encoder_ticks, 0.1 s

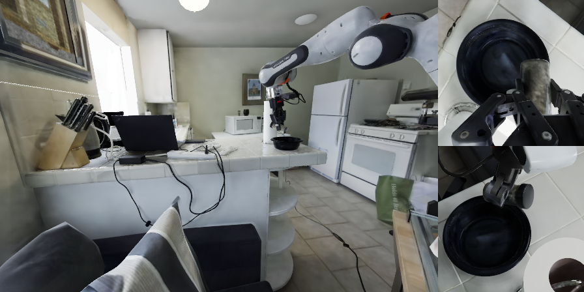R joints 9 33 -38 -77 10 97 -24, 619 -249 128, -16 -8 -98, 7 99 -9, 37. Camera 228 683 251, 66 -71 -22, -74 -67 -4
2148,2419,1615,1174,2164,3153,1777,37

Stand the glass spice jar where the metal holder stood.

2180,2373,1601,1106,2179,3210,1871,0
